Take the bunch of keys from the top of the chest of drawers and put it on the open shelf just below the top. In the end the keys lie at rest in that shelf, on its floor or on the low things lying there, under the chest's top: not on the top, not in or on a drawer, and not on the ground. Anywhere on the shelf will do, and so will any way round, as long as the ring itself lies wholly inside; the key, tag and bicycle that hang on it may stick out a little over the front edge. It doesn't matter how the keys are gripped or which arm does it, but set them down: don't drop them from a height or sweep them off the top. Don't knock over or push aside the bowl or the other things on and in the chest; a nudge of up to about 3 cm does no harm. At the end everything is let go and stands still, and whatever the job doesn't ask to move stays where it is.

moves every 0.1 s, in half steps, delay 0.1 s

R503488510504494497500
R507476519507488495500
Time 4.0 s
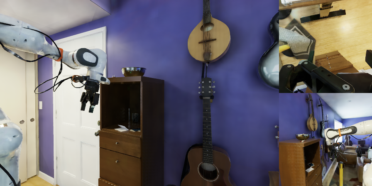C501 R428531440483597485427497568087e358462364

R514448538514474488500
R519422558522462483500
R523396575529452478500
R528380583532444473500
R531370586534440471500
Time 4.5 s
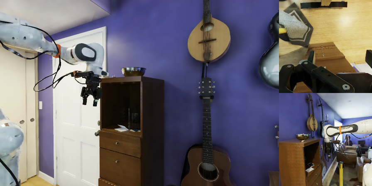C501 R430522449491599494415496553087e359462363

R533368588534438469500
R535370590534436469500
R538372592532436469500
R540376591532436471500
R542378595532436471500
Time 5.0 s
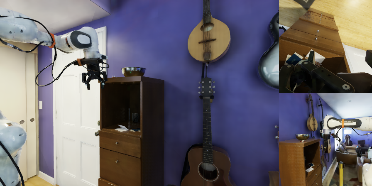C501 R435499466508598517402505517087e360462361

R543380601532438473500
R542382607533438475500
R546378619531440477500
R549374626531442477500
R551376628529446478500
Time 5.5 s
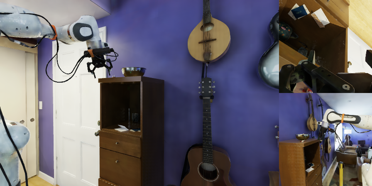C501 R441478482514590541404523482087e366461364

R551380628527450480500
R547394614523456480500
R543408603520462483500
R534428580514472486500
R527442563510478488500
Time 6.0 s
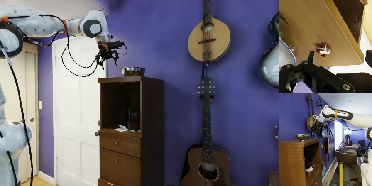C501 R449460502509581558416538461087e375460378

R516460542507486493500
R510470525505490495500
R504480514504494497500
R501484506
R501486504
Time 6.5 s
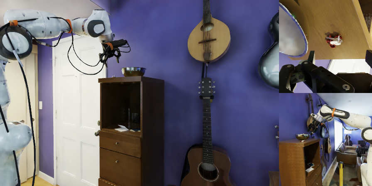C501 R451456507509579561419542458087e378460383

R501486504
R501490504
R501494504
hold
hold
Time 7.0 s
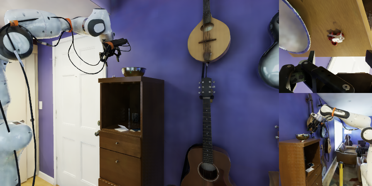C501 R451454507509578562420543458087e378460384

hold
hold
hold
hold
hold
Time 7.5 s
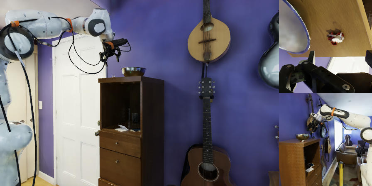C501 R451455507508578561420542457087e379460385

hold
R501528510490500512465
R503554520483500523465
R508558527481500523468
R515558536483502521460
R515552536486504514470
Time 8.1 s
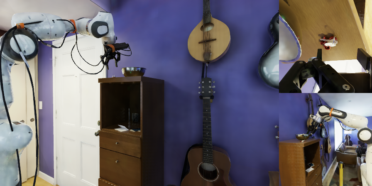C501 R450463509498584555417529452053e381461390

R513542531488504512480
R511532523491506509490
R510522515495506507500
R512516510497506505500
R509514507499506504500
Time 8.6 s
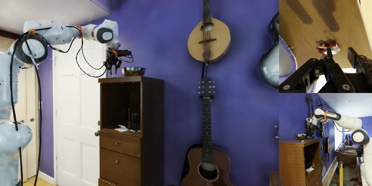C501 R450470514494586550416523450032e384462398

R509514507501506504500
R509516507500506502500
R509518509500508502500
R509516507500508502500
R509512505502508502500
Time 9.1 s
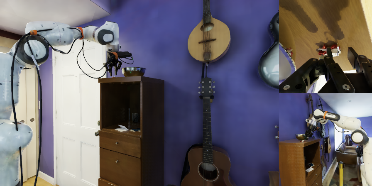C501 R451472515493587549416522450032e384463399

R507510503502506502500
R507506503502506502500
R507506503502506502500
R507506503502506502500
R507504503502506502500
R505502503502506500500
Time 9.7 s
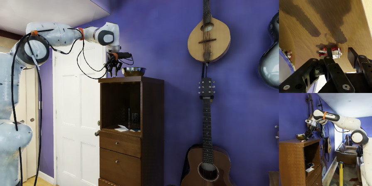C501 R451473516493587549416521451032e384463399

R502500502
hold
R497498496
R497498494
R499498492
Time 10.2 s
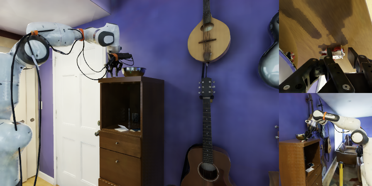C501 R452473517494586550414521453032e384463399

R499500494
R501502496
hold
hold
hold
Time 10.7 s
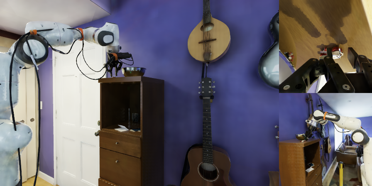C501 R451473516494586550414521453032e384462398

hold
hold
hold
R500500502500500500467
R500500502500500500467
R500500502500500500470
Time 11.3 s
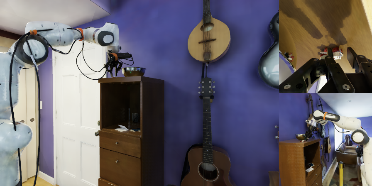C501 R451473516494587550414521453019e384462398

R500500502500500500481
R500500502500500500491
hold
hold
hold
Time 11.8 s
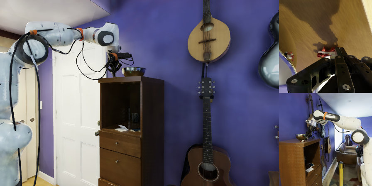C501 R452473516494586550414521453002e384462398

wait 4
R499490492500502500498
R500482484500506502498
R497464466502514502498
R495448450502518500498
R489438427502526500498
R483436412502530502498
R477454410501540504498
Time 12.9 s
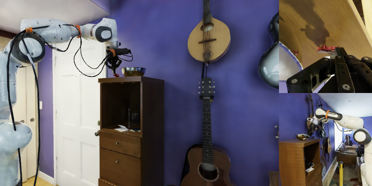C501 R453467510500586551410522463002e382461394

R473474415501550508498
R472494419501558508498
R474506421501562508498
R474516419501566508498
R477518414501566508498
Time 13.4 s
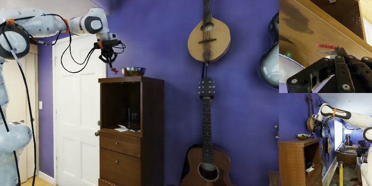C501 R450460497515586548402519496002e376460380

R479520412501566506498
R481520412501566506498
R485518421501558504498
R486518431501552504498
R490518445501538504498
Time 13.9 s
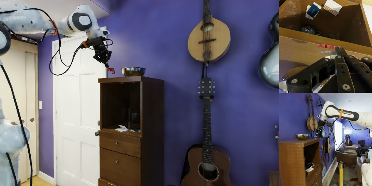C501 R446462484530587540408515536002e368460370

R493516454498530502498
R497514466498518502498
R500512474496510503498
R501510480496506501498
R501508482
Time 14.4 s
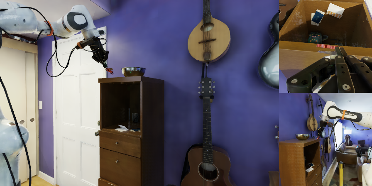C501 R445463479534587536414513549002e364461366

R499506482
R500506484
R498506484
R498504486
R497504490
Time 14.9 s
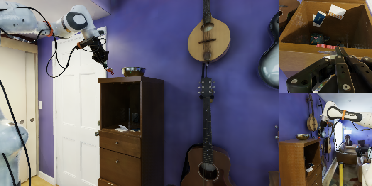C501 R446464478535587535415514550002e364461366

R497502494
hold
hold
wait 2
R501514504502496500498
R499528504502492500498
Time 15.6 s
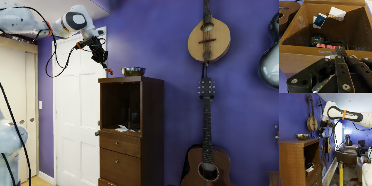C501 R445464477534587534415514550002e363461365

R493558507504484499498
R491580509508476499498
R486612512510466499498
R478638513514460500498
R469660513516454502498
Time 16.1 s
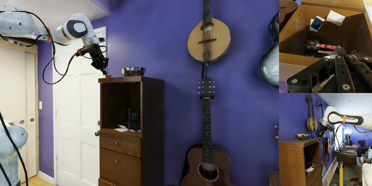C501 R445477477532588536411515542002e361463361

R464672513518450501498
R461674512518450501498
R459674512518448501498
R460670518520448501498
R461668524520446501498
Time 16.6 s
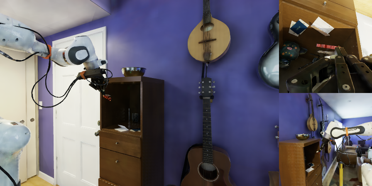C501 R441513479519586547402514514002e364466349

R468656541520444501498
R474646556520442501498
R489620578518458501498
R504602596514474500498
R521576618510488499498
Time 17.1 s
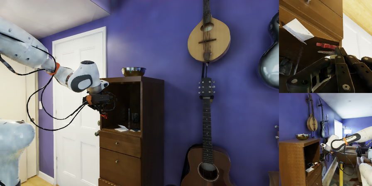C501 R436539485503582557402512487002e375467348

R534558635506494497498
R548536647
R561518653
R567508652501502494498
R568504646501502492498
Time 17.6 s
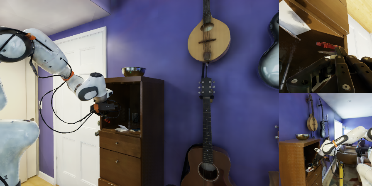C501 R438549505497580559402510482002e385462369

R563514628501502490498
R556524609501502490498
R546540580499500492498
R539552561499500492498
R534554540499498492498
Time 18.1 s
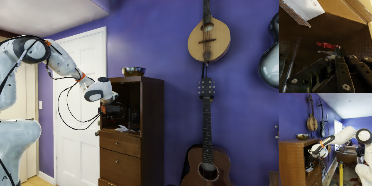C501 R444556523499580560402511484002e381462396

R528552526501498492498
R525544517501498494498
R522536513
R522524511
R518516514
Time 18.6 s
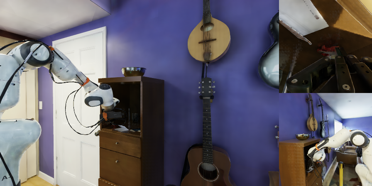C501 R445566524500581559402512483002e378464407

R516504514
R514496516
R514496514
R514496514
R514496512
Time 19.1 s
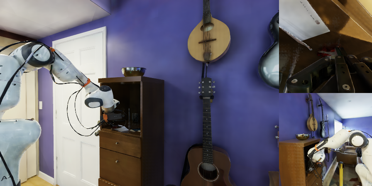C501 R446568524500581559402512483002e377465409

R514496512
R512496512
R509496509
R505496507
R503496504
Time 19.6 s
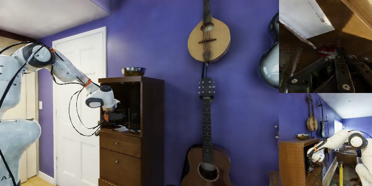C501 R448568526501580560402514483002e377465411

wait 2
R497498496
R497498496
R497498496
R497498496
R495498497
R496498499
R496498499
R496498499500500500526
R496498499500500500526
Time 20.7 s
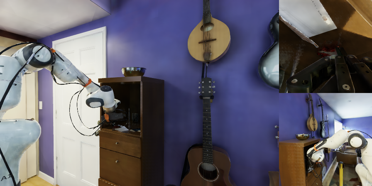C501 R448568526501580560402514483004e377466411

R497498496500500500523
R497500496500500500513
R497500496
R497502496
R499502496
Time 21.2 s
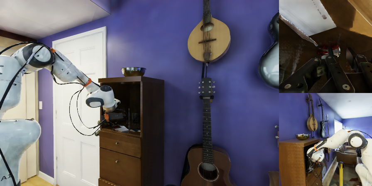C501 R448567526501580560402514483028e377465411

R499502496
hold
hold
hold
hold
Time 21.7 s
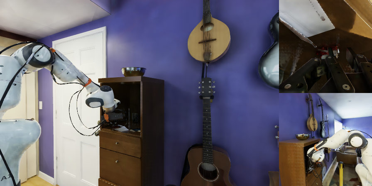C501 R447568526500580560402514483028e377465410

R501488490
R501474480
R498450458500504500509
R495432436502504502509
R482416406505504503526
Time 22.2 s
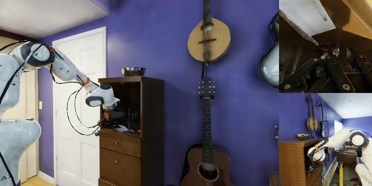C501 R448565523502581558403516481033e379464404

R468410379507502507519
R458412365507502509532
R453412359509502509523
R456426375509502507524
R458442389505500507514
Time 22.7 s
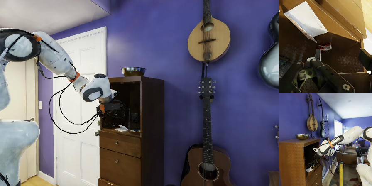C501 R446548501503580559403517483073e384462371

R466466416501500508514
R475482439499502508508
R485498464497502507500
R491508479495504507500
R496514488493504507500
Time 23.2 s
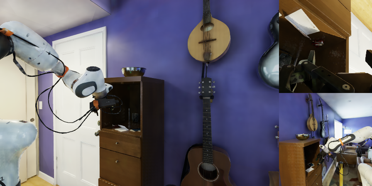C501 R441541490502578562403517482087e380465353

R499516494493504505500
R501514494493504505500
R503514493493504505500
R505512495495504505500
R508508497494502503500
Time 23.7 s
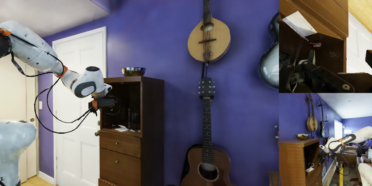C501 R440542489501579561403515483087e380465352

R506506501
R507502503
R505498505
R505496505
R503496504
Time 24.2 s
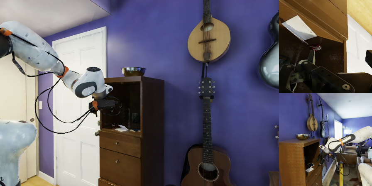C501 R441543489501580560402513483087e380465353

R500496502
R500498502
hold
hold
hold
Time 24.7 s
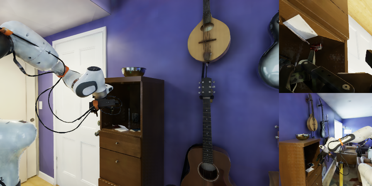C501 R441543489501580559402514483087e380465354

hold
hold
hold
hold
hold
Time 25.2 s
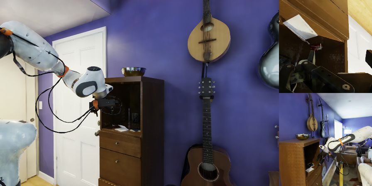C501 R441543489501580559402514483087e380465354

hold
hold
hold
hold
hold
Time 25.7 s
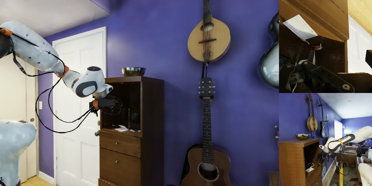C501 R441543489501580559402514483087e380465354

done
